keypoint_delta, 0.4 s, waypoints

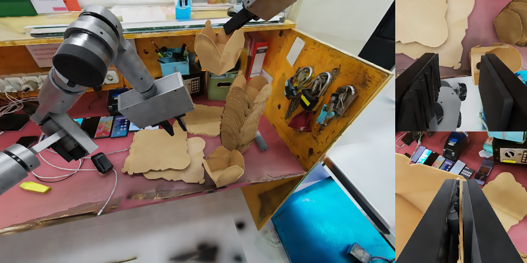R 96 142 570, -68 66 32, 64 33 69, 3. L -57 338 351, 25 92 30, 94 -31 16, 30. Base. Head 0 45. Camera 610, 0 71 70, 100 -1 0

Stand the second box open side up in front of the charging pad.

R500500500503501503497498497 L500500500496501499504499501 B498521523
